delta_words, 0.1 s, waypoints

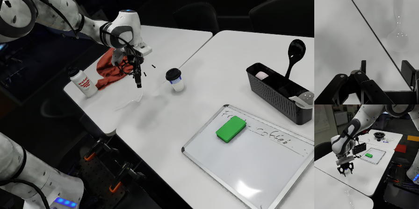R -346 555 846, -33 94 -10, -12 6 99, 58. Camera 681, -28 63 73, 91 41 0

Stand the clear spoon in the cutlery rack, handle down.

R left 50 down 30 away 40 tipaway 2 tipleft 8 close 1
